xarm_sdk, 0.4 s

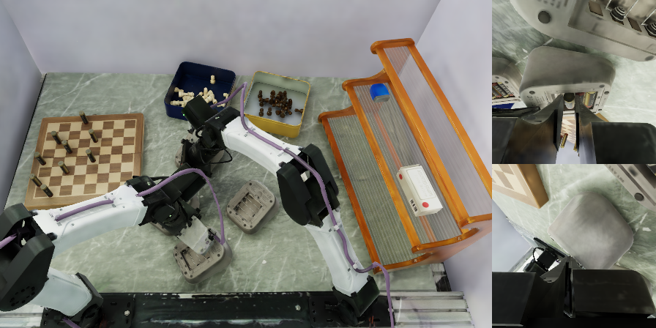R 292 115 81, -18 58 -79, -10 -81 -57, 0. L 234 125 62, 25 -15 -96, -75 59 -29, 14. Camera -171 -6 968, 51 -5 -86, -2 -100 5
right.set_servo_cartesian([292.2, 114.8, 81.0, -144.3, 11.7, 1.2])
right.set_gripper_position(0)
left.set_servo_cartesian([234.0, 125.4, 62.5, -163.0, 2.2, -127.7])
left.set_gripper_position(135)

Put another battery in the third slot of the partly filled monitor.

right.set_servo_cartesian([293.4, 97.6, 56.6, -146.7, 11.6, 0.6])
left.set_servo_cartesian([233.0, 141.7, 49.1, -165.3, 7.8, -124.7])
left.set_gripper_position(0)
